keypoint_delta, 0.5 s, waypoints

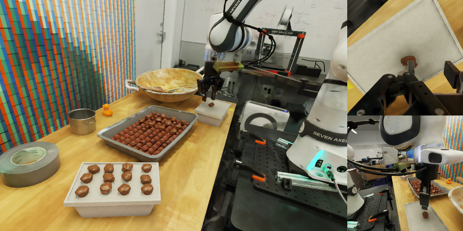R 190 305 850, 3 100 -2, -87 2 -50, 43. Camera 414, 4 43 90, 100 -9 0

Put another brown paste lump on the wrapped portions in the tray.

R526505515488502504498500505
